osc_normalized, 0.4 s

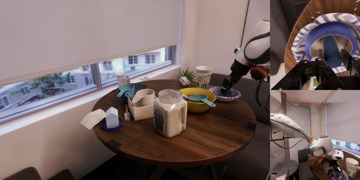R 539 -224 49, 37 -6 -93, 17 99 0, 37. Camera 303 626 393, 68 -63 -38, -70 -71 -7

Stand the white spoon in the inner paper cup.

[0.001, -0.001, 0.003, 0.000, 0.002, -0.008, -0.20]
